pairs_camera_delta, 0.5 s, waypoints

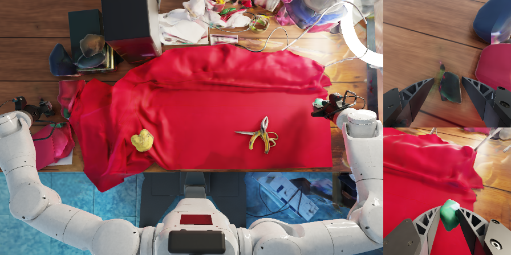R 542 -97 1050, -11 -41 91, 97 -26 0, 30. L -669 -95 1095, -12 -39 91, 95 -30 -1, 70. Camera 1123, -1 -3 -100

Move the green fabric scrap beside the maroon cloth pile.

R: position x=+0 y=+0 z=+0 rotation rx=+0.1 ry=+0.0 rz=+0.0 grip=-30 | L: position x=-3 y=-5 z=-127 rotation rx=+0.0 ry=-0.3 rz=+0.2 grip=+1
